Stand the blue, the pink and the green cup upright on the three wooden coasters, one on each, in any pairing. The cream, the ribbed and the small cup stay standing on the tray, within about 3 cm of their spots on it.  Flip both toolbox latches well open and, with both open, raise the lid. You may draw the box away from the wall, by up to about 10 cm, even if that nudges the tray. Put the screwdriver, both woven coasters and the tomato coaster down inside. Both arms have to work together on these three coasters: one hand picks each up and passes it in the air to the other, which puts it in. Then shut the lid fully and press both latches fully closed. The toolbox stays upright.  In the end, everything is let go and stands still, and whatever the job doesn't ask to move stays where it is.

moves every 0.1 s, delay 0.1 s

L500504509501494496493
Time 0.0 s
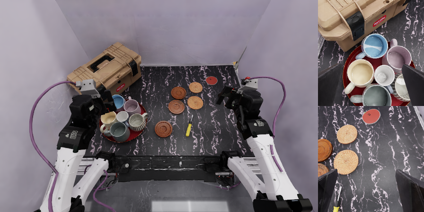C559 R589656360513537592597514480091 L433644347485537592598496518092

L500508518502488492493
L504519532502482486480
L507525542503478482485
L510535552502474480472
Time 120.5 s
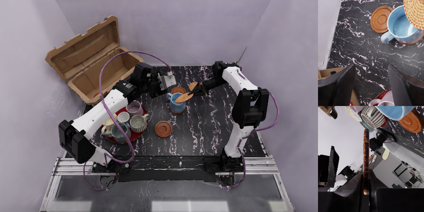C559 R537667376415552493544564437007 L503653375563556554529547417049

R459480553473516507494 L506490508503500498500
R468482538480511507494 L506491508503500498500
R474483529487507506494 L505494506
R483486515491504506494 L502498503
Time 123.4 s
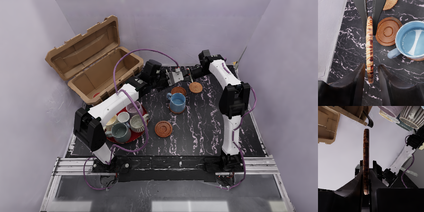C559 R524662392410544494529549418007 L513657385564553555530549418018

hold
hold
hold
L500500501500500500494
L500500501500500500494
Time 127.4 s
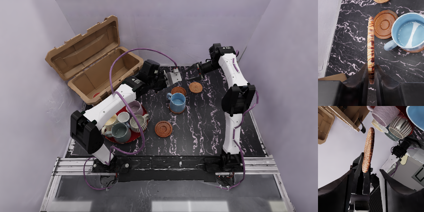C559 R538661396418557503542563435042 L505654381560559555531546417007

R522571539535487469509 L415461496492473512500
R523570540534486468505 L407464496491470513500
R525569543532486467509 L401474495490467513500
R528571544531486465505 L399482494489466514500
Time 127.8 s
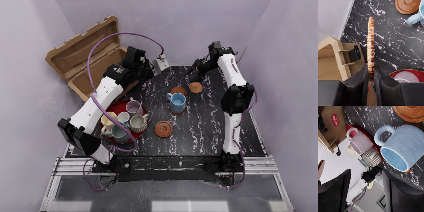C559 R544671404434573518565568464051 L482637384538563568547550427007

R532570548531487462509 L399493496489465514500
R536567550531487460506 L400500499489465514500
R539558554531487458510 L404512503489465513500
R541549556531488457506 L407519506490466512500
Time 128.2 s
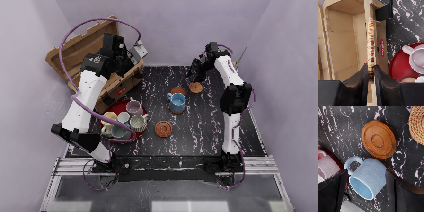C559 R551684415455583534586550491061 L453630386507568573564553444007

R542542556529489457510 L416528505490469510500
R542540554527491457507 L424532505491473508500
R535540547521493462508 L435540507489479506500
R529543542517495468500 L442549509486485505500
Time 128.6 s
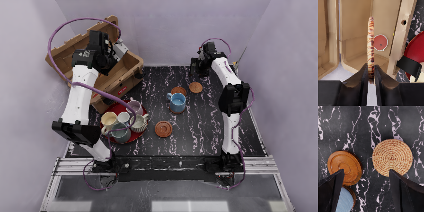C559 R560689427479582553598519510072 L429635388482572567572556460007

R519548529509497478500 L451560516481492502500
R512555518502499486500 L458566520477498499500
R508549511499500491500 L466564523477502497500
R505541508498500493500 L473557524479504495500
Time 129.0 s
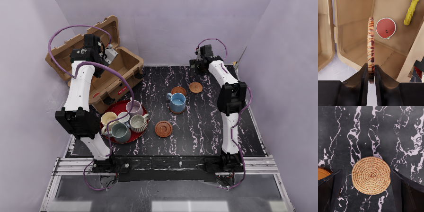C559 R564695432487580558599506514074 L413652394475582550575550457007

R504532506499500494500 L479545520484504495500
R504527506500501494500 L483537516487504496500
R504527506500501494500 L486534514492502499500
R504527505499501494500 L487533515495502501500
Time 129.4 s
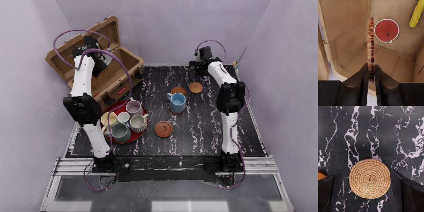C559 R564697433488580559599504514074 L406663403477588542575543450007

R503525504498500495500 L489538515498500503500
R502520502498500497500 L488544517500499506500
R502509500 L488556513498498507500
R502497501 L487558510498498509500
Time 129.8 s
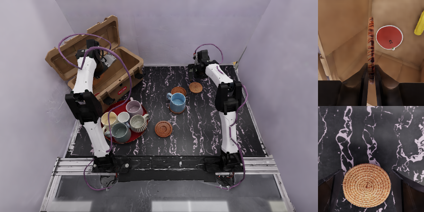C559 R565705433492582556599500514074 L404673407475588541574544449007

R500492502 L490550508499498507500
R500492501 L493545505499499506500
R500493500 L495538500498499504500
R500493500 L497537495496499503500
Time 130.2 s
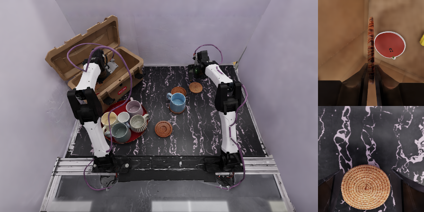C559 R565705434492582557599500514074 L402685409470587540572548450007

R500493500 L498529493496499502500
R500493500 L499522493496500502500
R500493500 L501521494495500499517
R500493500 L504524493493501497517
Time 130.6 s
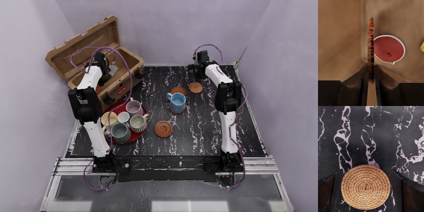C559 R565705434492582557599500514074 L401688408469586540572549450008

R500494500 L505528492492501496537
R500494500 L506531492491501495524
R500494500 L507530492491501494540
R500494500 L508529492491501493525
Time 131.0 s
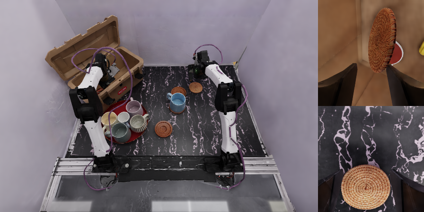C559 R565705434492582557599500514074 L402693408471588537572546448051

R500495500 L507526493492501493540
R499498500 L506524494492501494524
L506519493494501495517
L504515492494500496500
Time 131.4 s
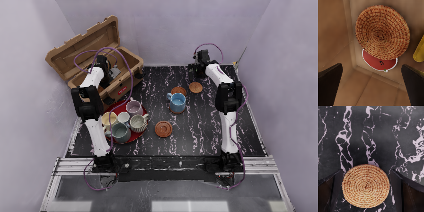C559 R565703434492581558599500514074 L403697409474590535573542446091

L504513490495500496500
L503512490495500497500
L503512490495500497500
L503512490495500497500
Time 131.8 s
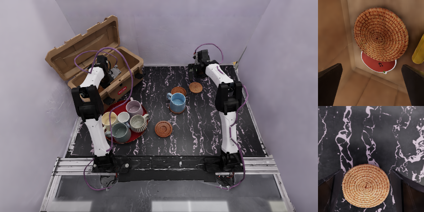C559 R565703434492581558599500514074 L403698409475590535573541446091

L502511490495500497500
L501511491495499498500
L500510492496499499500
L499508494497499499500
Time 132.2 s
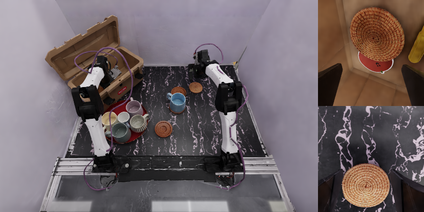C559 R565703433492581558599500514074 L404699408477592532574538444091

L499505496
L499502498
R500502500
R500502499
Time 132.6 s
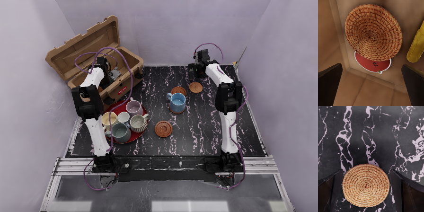C559 R565703434492581558599500514074 L404700407477592531574537444091

R500503499
R500503499
R500502500
R499509503 L501489497498500500494
R497515506501501500500 L501478493496500500494
R496519506 L500465498499500500488
R496525507 L499453507505500501488
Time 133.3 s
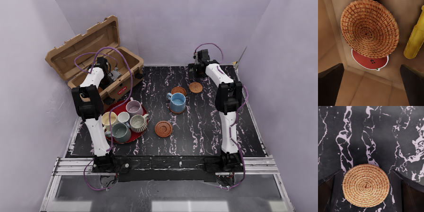C559 R565702434492580559599500514074 L404698405478594527575534443084

R496529504 L500450509510499502488
R497534500 L501451506512498502489
R498536496496500499500 L505440500518496504488
R498535495496500499500 L508424498525495505490
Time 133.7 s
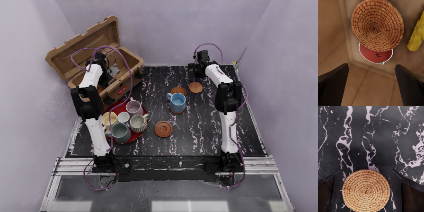C559 R564705435492580560599500514074 L404692406477592531576537446066

R498530496497500499500 L514411489528496507488
R498526496497500499500 L518404486530497508491
R498523494498500499494 L529411487525503510489
R498519492500500500494 L535421488520508512494
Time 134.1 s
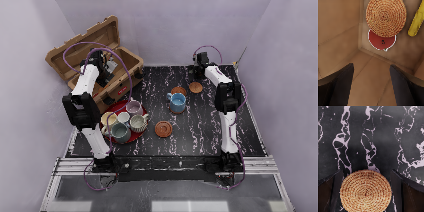C559 R564708435492580559599500514073 L409670400473583549575550457053

R499520485498500499493 L546430489512515515493
R500514479 L553436487506521517500
R501501475497500499500 L561434485503526519494
R502503465492500498500 L565426483503528520500
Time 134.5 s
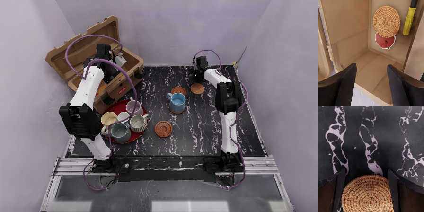C559 R565713430492582557599500514067 L426657397475577558560559447045

R503504460488500498500 L568416484509529517494
R504504455486500498500 L569413482513529515500
R505504450485500498500 L568422475515527510494
R505504448484500498500 L566430470516526506500
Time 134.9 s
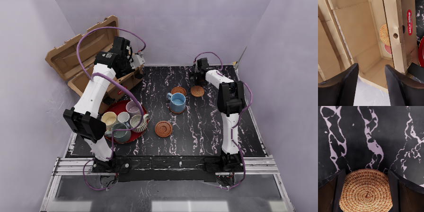C559 R566713421493586550599500514067 L451638394487571569534569436039

R505505447484500498500 L567438461519526500493
R505504449484500498500 L568440456522527495500
R505504448483500498500 L565448452523525491494
R505504448483500498500 L563455454522524488500
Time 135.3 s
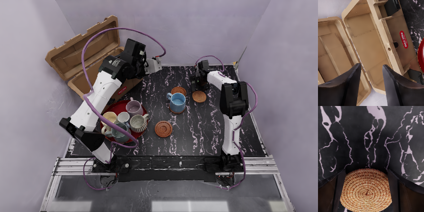C559 R568714410495592539599500514067 L473627381509562578516576437032

R506503447483500498500 L563466462519520486494
R506504446484500498500 L564474468516518485500
R505503452486500498500 L568482475511515485494
R505502458488500498500 L570487479508513485500
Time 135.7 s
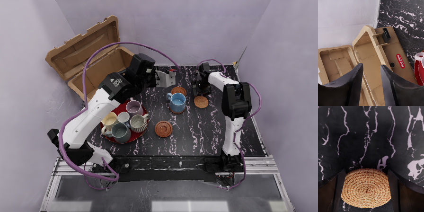C559 R570714398496596528599500514067 L492625368532553578509581442025

R503502470491500499500 L574491486504510485493
R502501478493500499500 L579500493501509486495
R501497482493500499500 L582507500499509487493
R501492484493500499500 L582504503500510486500
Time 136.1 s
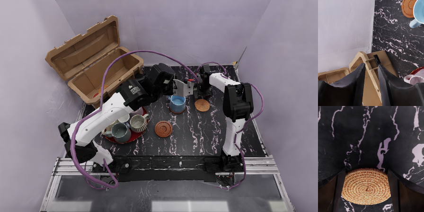C559 R570714394497597523599500514067 L514632364543554572506578438018

R501483486493500499500 L578502504505515487494
R500474491494500499500 L576501504509520487500
R499466495496500500500 L570515503513526492495
R499463494497500500500 L565531503517532497500
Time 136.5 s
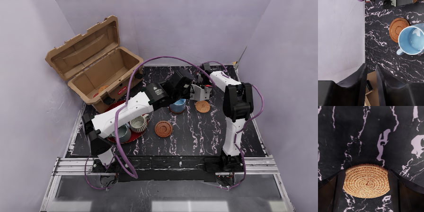C559 R570708394497598521599500514067 L533641366555552565501577437012

R499467491496498500500 L556550502519535503500
R498471489496497501500 L551556502521537505500
R502476481493490504500 L546555503523537505500
R506482473490483507500 L543552505523537504500
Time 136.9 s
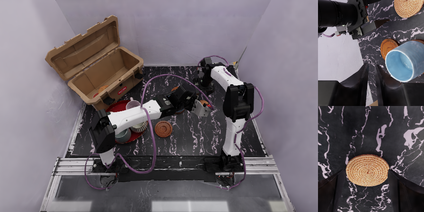C559 R570701394496598520599501515067 L544669365567557549471580447009

R513485467487478510500 L540551509523536504500
R519486466487477511500 L538554509521534504500
R520494473489481510500 L534549510518527502495
R516503478492485508500 L530544510514520501495
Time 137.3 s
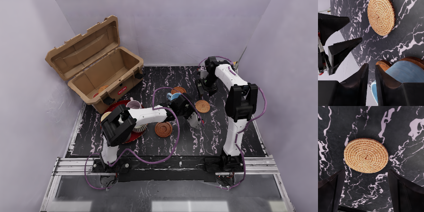C559 R575698388485599508594512531067 L551695367572561534449579467006

R507511483494490505500 L525529508510513498495
R502518486495494503500 L522517507507508496500
R499517486495496502500 L519498507506505494500
R499513490496497501500 L517484507506503493500
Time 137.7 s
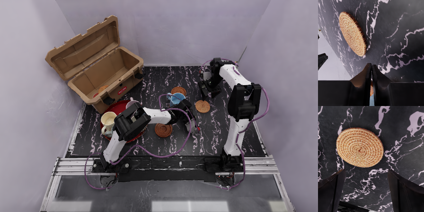C559 R577701385482598504592516536067 L553711367571564529442577472000

R499508493497497501500 L516476507507503492504
R499506493497498501500 L516474507507503492500
R499506493497498501500 L516475507506503492500
R499506493497498501500 L514476506506503493500
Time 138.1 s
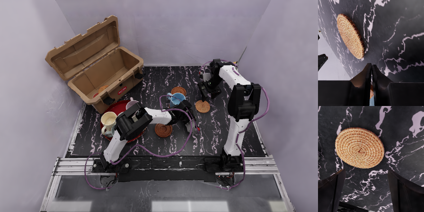C559 R577701385481598504592516536067 L554710368572563529443578474000

R499506493497498501500 L513478506505502494500
R500506494497499501500 L510482505504501495500
R500504496 L506488503502501497500
R500502497 L502494501
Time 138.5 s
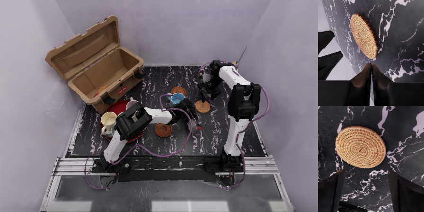C559 R577702384480598502591517538067 L557705369576557530447582478000

R500502498
R500502498
R500502498
R500502498
R500502498
R500502499
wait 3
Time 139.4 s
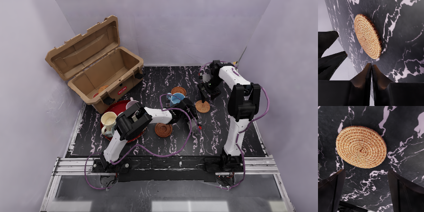C559 R576702384480598502591518538067 L557705369576557530447582479000

hold
hold
R500493500 L498491498500500501500
R500487500 L495483497499500502500
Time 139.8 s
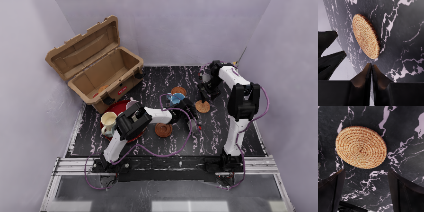C559 R576702384480598501591518538067 L557706369576558529446581478000

R500488501501500500500 L496468497500500500500
R500490505 L497454499502500498500
R500497505 L498461500503500496500
R500503504 L497477500503500496500
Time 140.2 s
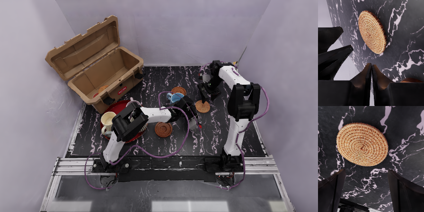C559 R576702383480598500591518537067 L557696368576557530447582479000

R500502504 L498507501
R500502503 L501529501
R500500504 L503540500499500502500
R500499505 L503552499498500504500
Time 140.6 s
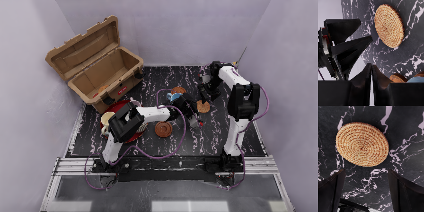C559 R577703382480598499591519537067 L557692370579553532450585481000

R500499504 L500550497497500505500
R500498504 L499536497498500504500
R500498503 L499522497
R500497502 L500516497
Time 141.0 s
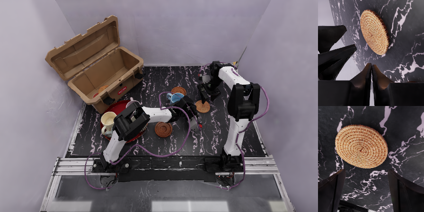C559 R576703383480598501591518537067 L558701370577557530447582479000

R500497501 L500516497
R500497501 L499516496
R500497500 L499517496
R500497500 L498517496
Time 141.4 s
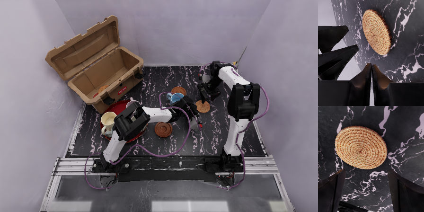C559 R576703383480598501591518538067 L558701370577556531448583479000

R500497500 L497514497
R500497500 L497507499
R500497500
R500497500 L500497500
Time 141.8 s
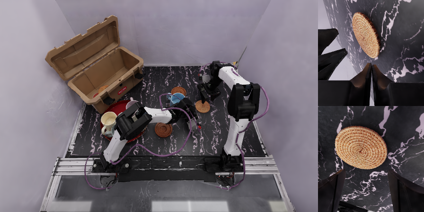C559 R576703383480598501591518538067 L557706370576558530446582478000

R500497500 L500497501
R500498500 L500497500
R500497500 L500497500
R500498500 L500497500
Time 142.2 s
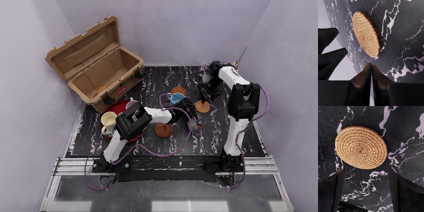C559 R576703383480598501591518538067 L557705370576558531447582478000

R500498500 L501498499
L501498499
L501498499
L501498499
L501498499
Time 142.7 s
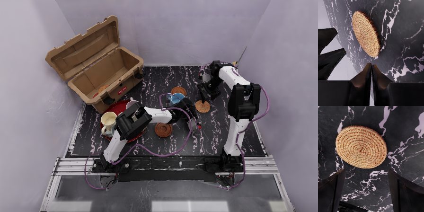C559 R576702384480598502591518538067 L557705370576558531446582478000

L501498499
R502508504 L504502503500500499490
R503515508501500500500 L507506507
R503521508 L510512512
R504527507 L514517517
R503530503 L513517517
R502530502 L511513514
R501529501497500499500 L508510509
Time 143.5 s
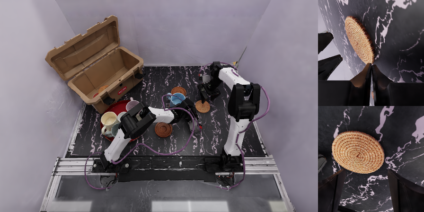C559 R577706385480598504591517538067 L559712372574560530445580477000

R501529499496499499500 L508508509501501497500
R501526498496500499500 L507505508501501497500
R501524497496499499500 L507502508
R495520497496500500500 L505500507
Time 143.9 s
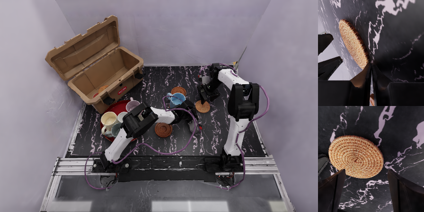C559 R577708384480598504591517538067 L560714372575559530445581478000

R489518496497501501500 L505500507
R485517494496500501494 L505501506
R482517491496500501494 L505501506
R484513494497499501495 L504501506
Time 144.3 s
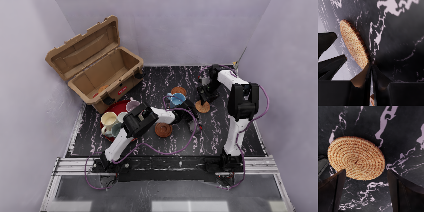C559 R576710383480598503591518537062 L561714373575558530446581479000

R488511496 L501501504
R493509499 L499501503
R496508500 L499501501
R496508500 L499501501
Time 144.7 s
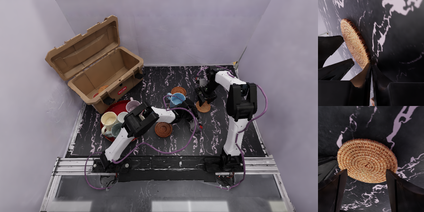C559 R573711382479598502591518538061 L562714374576557530447582479000

R496508500
R497502497496500503494
R498496493494499505494
R498490493493499506492
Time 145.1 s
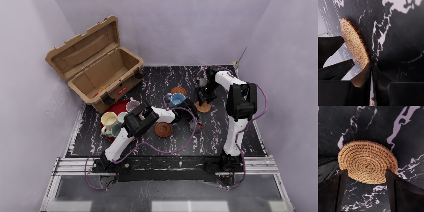C559 R572711382478597502591520538056 L562714374576557530447582479000

R500485495494500506500
R500482497495499506495
R502482496495499506500
R501482495494499506500
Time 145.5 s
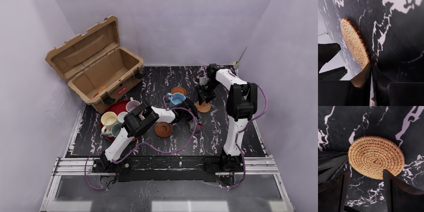C559 R571706382472596499589526537050 L562714374576557530447582479000

R500482495495499506500
R498482494495499507495
R497483493494498507495
R495484494495498508491
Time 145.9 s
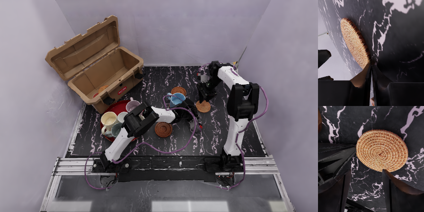C559 R570700381467594497588532535046 L562714374576557530447582479000

R493484496495498509494
R492492495495499509484
R493497495495499508484
R497502496496499506484
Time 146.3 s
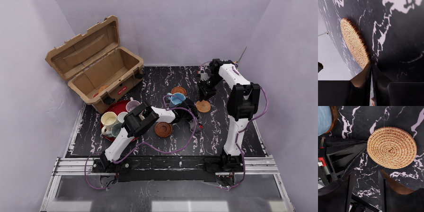C559 R567696381461592496585538535029 L562714374576557530447582479000

R500504497496499504484
R502504497496499502485
R503504497497499502487
R503504497497499501491 L495494497
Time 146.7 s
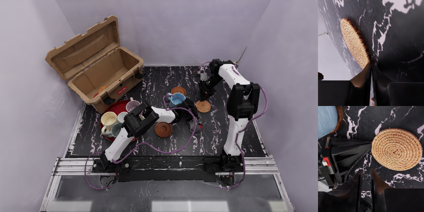C559 R566696381459591495585541535008 L562714374576557530447582479000

R503503498497499501493 L490488495
R503503498497499501500 L485482493
R502502499 L481476492
L484476493
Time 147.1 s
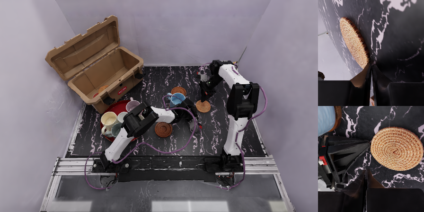C559 R567698380458590491584543534000 L559714373576558530446581478000

R500497501 L491476495
R499497501 L496479495
R500498501 L497484494
L497485494
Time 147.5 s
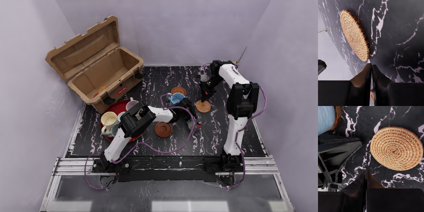C559 R567698380457590491584543534000 L558712373575559530446581477000

L497484494
L498484495
L500486497
L501493498
